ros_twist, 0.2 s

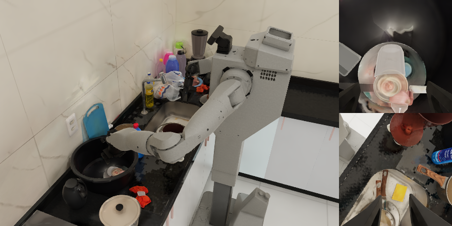R 325 -62 485, -1 51 -86, 81 51 29, 34. L 572 432 330, 25 -15 -96, -44 -90 2, 79. Camera -195 1475 1504, 31 -76 -56, -93 -38 0

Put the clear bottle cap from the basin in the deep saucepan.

right_twist: {linear: {x: 0.000, y: 0.000, z: 0.000}, angular: {x: 0.00, y: 0.00, z: 0.00}}
right_gripper: {position: 0.034}
left_twist: {linear: {x: -0.008, y: 0.011, z: -0.007}, angular: {x: 0.03, y: 0.00, z: 0.09}}
left_gripper: {position: 0.080}
